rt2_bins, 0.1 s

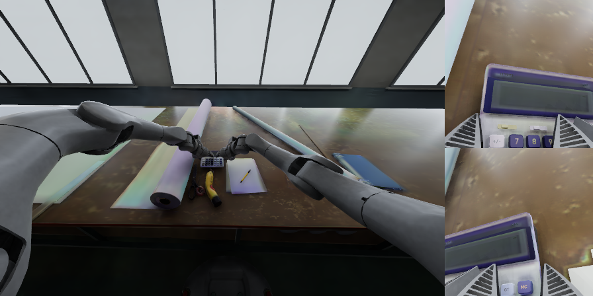R 761 43 38, 57 35 -74, -1 -90 -43, 49. L 761 144 40, 57 -19 -80, 2 -97 24, 83. Base. Camera 53 27 639, 81 0 -59, 0 -100 0

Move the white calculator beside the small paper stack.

0 128 128 128 128 128 128 153 128 128 128 128 128 128 80 128 128 128
